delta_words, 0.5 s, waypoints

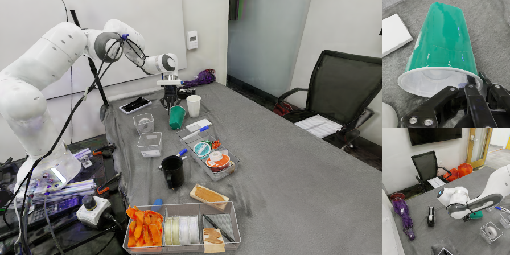R -164 571 996, -6 79 -60, -100 0 9, 9. Camera 621, -4 57 82, 100 7 0

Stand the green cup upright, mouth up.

R left 16 up 57 away 9 tipaway 8 ccw 3 tipleft 1 close 9
